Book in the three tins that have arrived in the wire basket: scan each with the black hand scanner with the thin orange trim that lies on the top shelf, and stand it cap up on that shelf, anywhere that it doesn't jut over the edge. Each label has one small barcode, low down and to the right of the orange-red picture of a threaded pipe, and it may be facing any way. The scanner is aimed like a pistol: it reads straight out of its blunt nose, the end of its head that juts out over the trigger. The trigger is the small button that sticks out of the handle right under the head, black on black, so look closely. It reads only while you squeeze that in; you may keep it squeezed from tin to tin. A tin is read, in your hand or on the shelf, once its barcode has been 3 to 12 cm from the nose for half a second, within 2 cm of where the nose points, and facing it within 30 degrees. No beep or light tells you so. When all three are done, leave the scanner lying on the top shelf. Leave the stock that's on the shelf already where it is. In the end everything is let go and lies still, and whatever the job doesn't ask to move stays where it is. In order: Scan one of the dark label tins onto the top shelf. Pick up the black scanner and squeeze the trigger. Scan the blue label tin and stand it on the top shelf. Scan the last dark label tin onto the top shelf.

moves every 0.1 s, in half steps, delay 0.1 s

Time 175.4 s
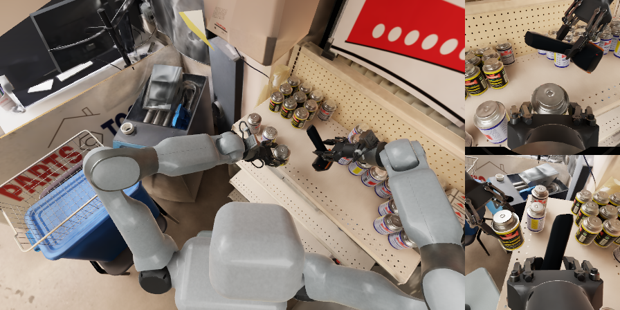C562 R583700362457576549565489575053e603622236 L552708363576558528531505405066e425623307

R545542452481510494490 L518528518493494509490
R527526469488506497490 L511516513497498506490
R527526471488506497490 L512514515497498506490e505524529
R534538459484508496490 L516518518495496510490e510530537
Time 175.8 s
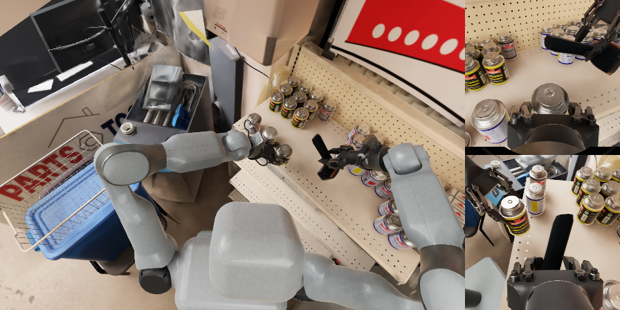C562 R590707354463583542570495572053e600620235 L555713366571564528534502406066e430626312

R541548452481512494490 L522520522495494510490
R523530468488508497490 L517510514498496504490
R523530468488506497490e500500500 L511512511498498504490
R532540459484508496490 L511514513497498506490e512522523
